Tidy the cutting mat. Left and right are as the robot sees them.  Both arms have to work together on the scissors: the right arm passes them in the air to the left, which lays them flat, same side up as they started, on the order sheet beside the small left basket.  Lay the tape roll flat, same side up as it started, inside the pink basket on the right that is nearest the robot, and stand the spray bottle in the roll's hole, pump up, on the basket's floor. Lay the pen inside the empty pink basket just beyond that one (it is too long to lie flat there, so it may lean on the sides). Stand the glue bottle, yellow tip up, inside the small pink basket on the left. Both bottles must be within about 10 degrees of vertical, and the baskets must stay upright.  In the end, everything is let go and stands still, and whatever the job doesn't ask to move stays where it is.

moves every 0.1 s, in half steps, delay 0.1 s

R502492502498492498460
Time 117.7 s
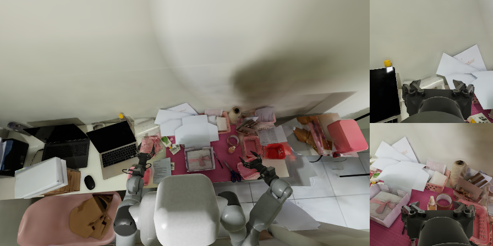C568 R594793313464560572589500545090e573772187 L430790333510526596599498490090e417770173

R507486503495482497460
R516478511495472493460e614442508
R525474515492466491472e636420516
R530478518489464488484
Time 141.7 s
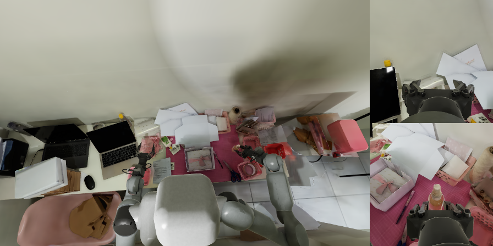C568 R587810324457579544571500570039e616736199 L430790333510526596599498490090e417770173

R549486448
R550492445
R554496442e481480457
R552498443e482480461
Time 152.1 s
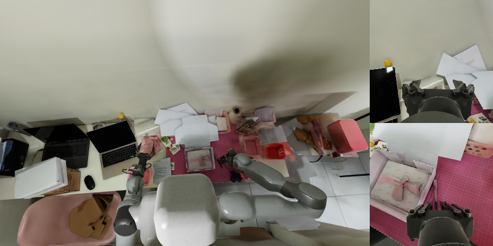C568 R558830310473593524587513547021e629704239 L430790333510526596599498490090e417770173

R505512493505500503500
R504512491505498503500
R505512497507498503500
R505512493505500503500
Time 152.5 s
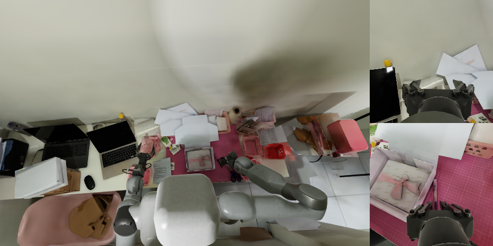C568 R558833310471591529587513549021e629703237 L430790333510526596599498490090e417770173

R505508495
R503504495
hold
hold
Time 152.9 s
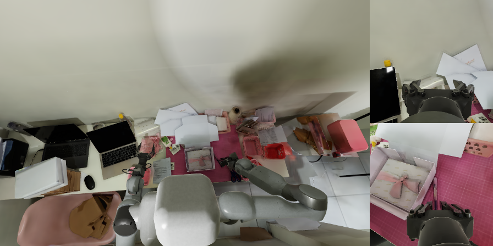C568 R558834309470591529587513548021e629703237 L430790333510526596599498490090e417770173

hold
R500504502
R499508504
R497510505
R496508503
R496508503
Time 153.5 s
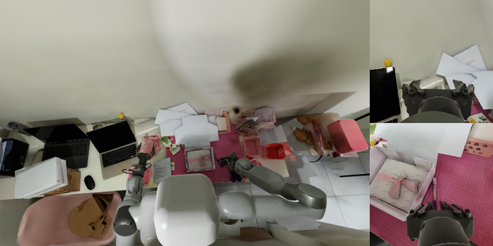C568 R558835310470591530587513548021e629703238 L430790333510526596599498490090e417770173

R496508503
R495510503
R496508503
R496508501
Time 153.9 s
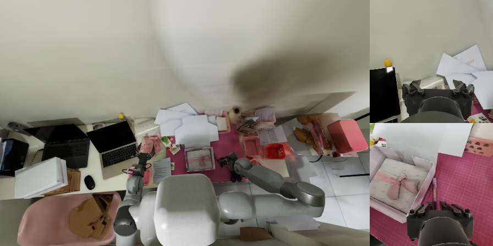C568 R558836311470591530587513548021e629704241 L430790333510526596599498490090e417770173

R496510503
R496510503
R496508503
R496508503
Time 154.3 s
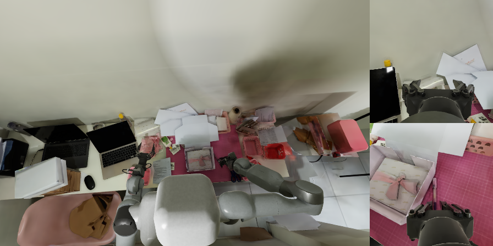C568 R557838311470591530587513548021e629705242 L430790333510526596599498490090e417770173

R495510503
R495510503
R496508501
R496508503
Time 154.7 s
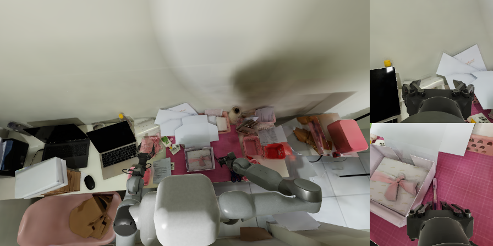C568 R556840312470591530587513548021e629706244 L430790333510526596599498490090e417770173

R496508503
R495508505
R495508503
R495508503
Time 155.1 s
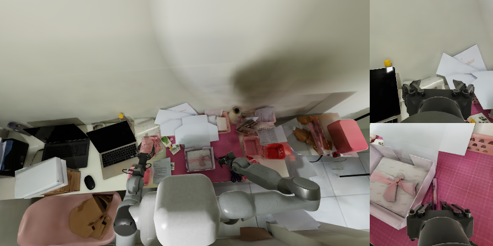C568 R556841313470591530587513548021e629707246 L430790333510526596599498490090e417770173

R495508503
R495508505
R495506505
R496506503
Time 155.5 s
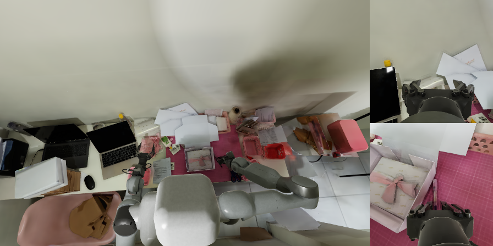C568 R555842313470591530587513548021e628708247 L430790333510526596599498490090e417770173

R498506500
R500508498
R500508498
R500508500
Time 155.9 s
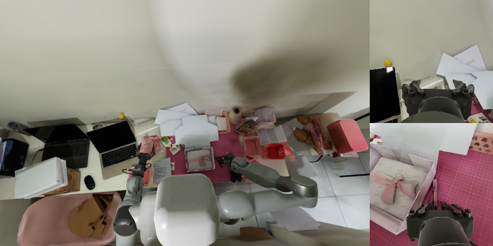C568 R555843314470591530587513548021e628709248 L430790333510526596599498490090e417770173

R500500500
R500500500
hold
hold
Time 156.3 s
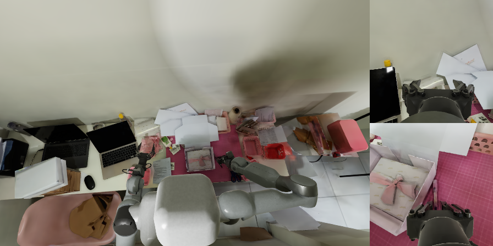C568 R555843314470591530587513548021e628709249 L430790333510526596599498490090e417770173

R500502500500500500478
R500502500500500500478
R500500500500500500488
R500500500500500500494
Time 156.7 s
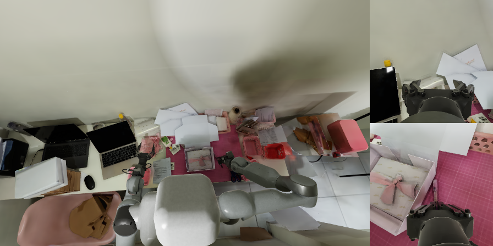C568 R555843314470591530587513548006e628709249 L430790333510526596599498490090e417770173

R500500500500500500494
R498500500500500500494
R502486502
R506474501
R509456504
R507444507
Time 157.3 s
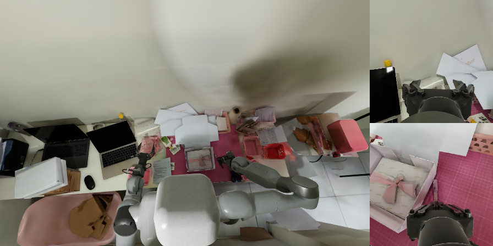C568 R555841313470591529586513548006e629707246 L430790333510526596599498490090e417770173

R504428509
R504418507
R502446510
R502478510
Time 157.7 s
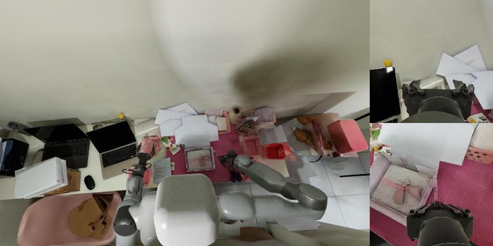C568 R556827314470591529587513548006e629703237 L430790333510526596599498490090e417770173

R503496504
R500496502
R500496502
R501496504
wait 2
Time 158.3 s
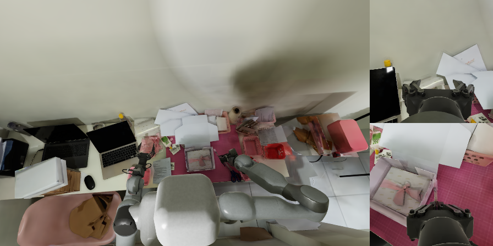C568 R556826314470591530587513548006e629703236 L430790333510526596599498490090e417770173

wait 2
R505502507500490498494
R513506514497480496494
R523506526497472495494
R526504529499466494494
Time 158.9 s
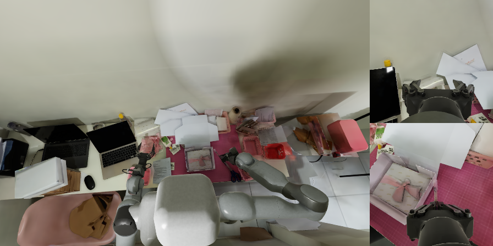C568 R558827315469592524581513557006e629703237 L430790333510526596599498490090e417770173

R531504533499464494494
R532504530496464493494
R533502532496464493494
R531500533497464495494
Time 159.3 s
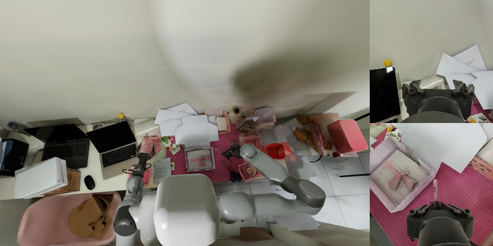C568 R565828319468594511560511579006e629706243 L430790333510526596599498490090e417770173

R533498532497464495494
R534496530496464493494
R534496530499464494494
R532494530499464494494
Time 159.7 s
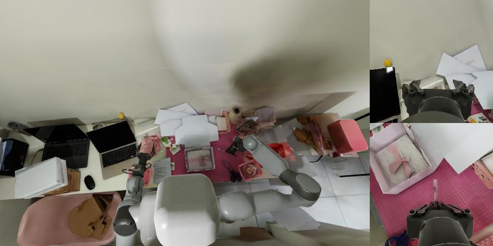C568 R572828323470595501540512591006e628708250 L430790333510526596599498490090e417770173

R538494525496464493494
R536492526497464495494
R540492525497464495494
R541490522496464493494
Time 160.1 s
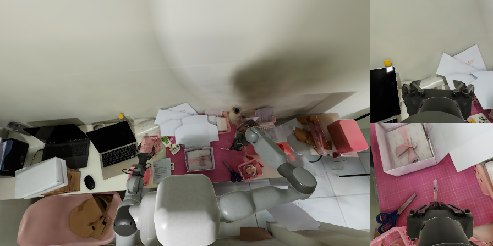C568 R580826326475596491514513598006e626710257 L430790333510526596599498490090e417770173

R541490520496464493494
R540488519496462493494
R546488515496464493494
R546486515495464495494
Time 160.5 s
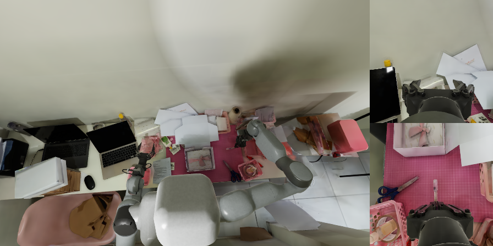C568 R591823329486597481484517597006e624710264 L430790333510526596599498490090e417770173

R549486513495464493494
R550486515496464493494
R551484510497464495494
R554482506496464493494e494478520
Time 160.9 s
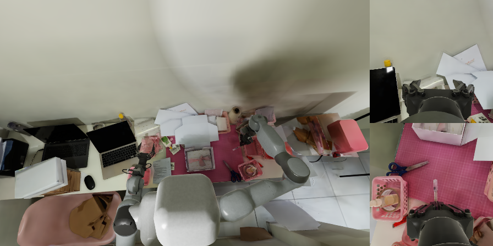C568 R602820331496597475459521589006e623709268 L430790333510526596599498490090e417770173

R558484503496464493494e493476518
R562482504496462493494
R567492501495464493494
R568502495495464493494
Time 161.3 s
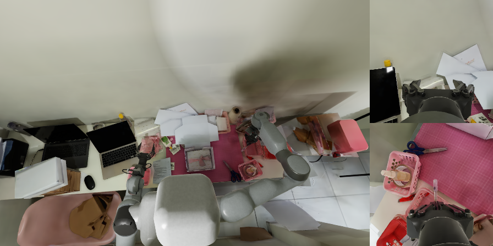C568 R613818331507596473440526575006e622706270 L430790333510526596599498490090e417770173

R556530493496466493494
R538556495497466495494e489494525
R518544488493480495494e489488525
R507540496495492497494
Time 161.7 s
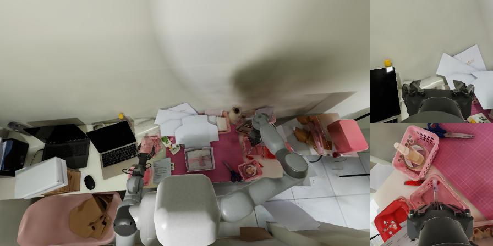C568 R624825329518594472424531557006e621707273 L430790333510526596599498490090e417770173

R502556508
R503556495
R503542493
R500526498e488498521
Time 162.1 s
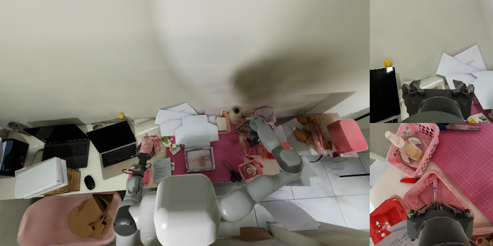C568 R624834331518595473424530557006e618708277 L430790333510526596599498490090e417770173

R501518496e491494516
R502504500500498498514
R500500502500498498514
R498500500500498500511
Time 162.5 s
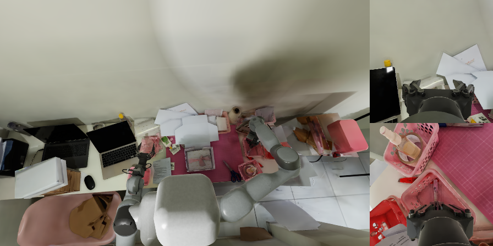C568 R625836330519594473424531556012e617707279 L430790333510526596599498490090e417770173

R500500500
R500478500
R500454500
R498432502
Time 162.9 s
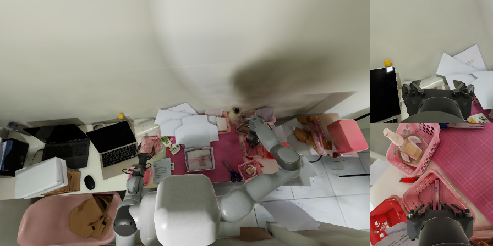C568 R625832330519594472423532555019e618705278 L430790333510526596599498490090e417770173

R497420505e513462475
R497450507e506472487
R501482506
hold
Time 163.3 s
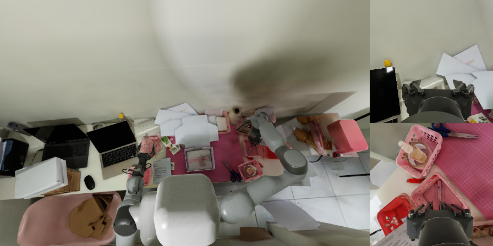C568 R624822331519595473423531556019e620701275 L430790333510526596599498490090e417770173

hold
hold
hold
R488498492498492500515
R475498485498482502515
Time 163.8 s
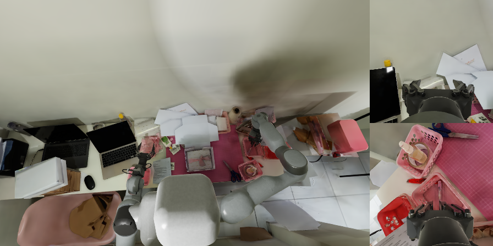C568 R624821330519594473423531555021e620701274 L430790333510526596599498490090e417770173

R457498476497472507510
R449500469498468509500
R445502468497466507500e507484482
R444502466497466507500e501470494
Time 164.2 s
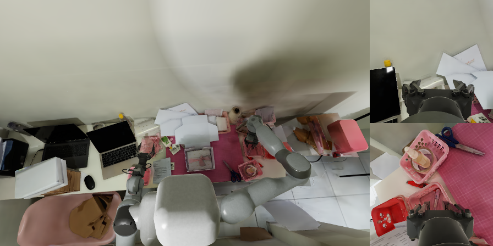C568 R615822324521595476411529535033e621699271 L430790333510526596599498490090e417770173

R446502466497464507500
R449502467497464507500
R453500469497464505500
R455500468497464505500
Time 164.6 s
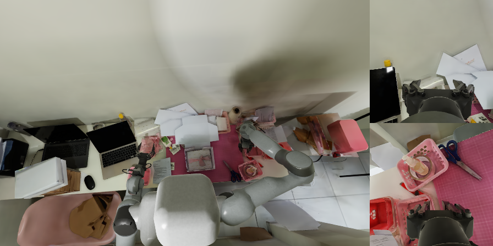C568 R604823317522595479404524510033e620691272 L430790333510526596599498490090e417770173

R452506465497464505500
R452508463497464505500
R448512461495464507500e483474520
R451512461495464507500e480476522
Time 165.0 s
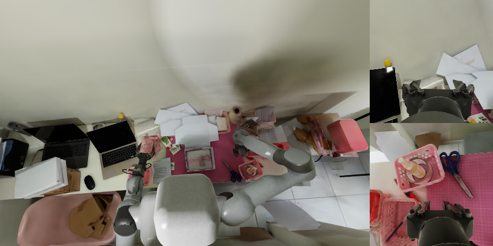C568 R595825311523596483403521488033e617686275 L430790333510526596599498490090e417770173

R454514462497464505500
R453516460497466507500
R468512472497480505500
R474512472497484505500e467472537
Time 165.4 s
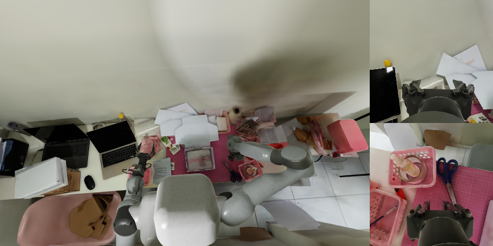C568 R586828304522597487408516463033e614683279 L430790333510526596599498490090e417770173

R473514477497480505500e456464547
R483508475496476499500
R487506486498484500500
R484508483498490502500e466478533
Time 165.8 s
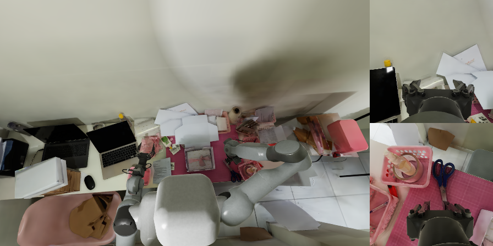C568 R582830300522597488414513451033e609679285 L430790333510526596599498490090e417770173

R487508486498490502500e455470541
R495504487498488498500
R495504493500492500500
R492506489498492500500e463484530
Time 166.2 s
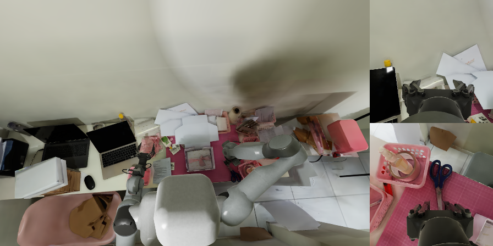C568 R579831298521597490417512446033e603676290 L430790333510526596599498490090e417770173

R492506489498494500500e456480535
R498502490498492498500
R496504491498494500500
R495504493
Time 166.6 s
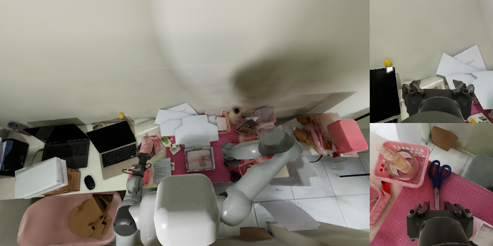C568 R578832297521597490418511443033e599674293 L430790333510526596599498490090e417770173

R497504495e480492514
R497502496e480492514
hold
hold
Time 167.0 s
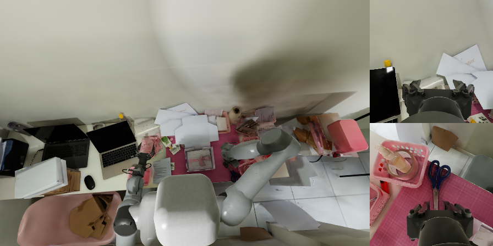C568 R578832296521597490419511442033e597674295 L430790333510526596599498490090e417770173

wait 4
R504518497500498500500
R507534495
R510542490500498500500
R512544489
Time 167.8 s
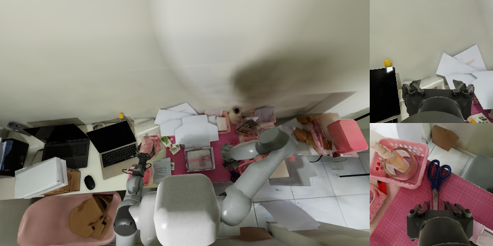C568 R578837296521597490420511441033e596676297 L430790333510526596599498490090e417770173

R512534489
R511526492
R504514497500500500466
R502504500500500500466
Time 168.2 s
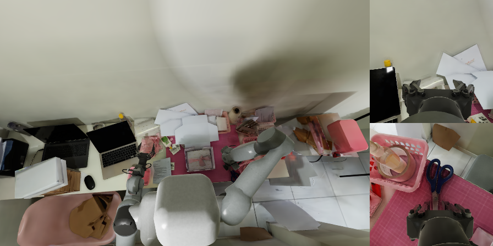C568 R580843293521597490420511441021e597682299 L430790333510526596599498490090e417770173

R501500504500500500479
R501500504500500500486
R501500504502500500486
R501500504502500500486
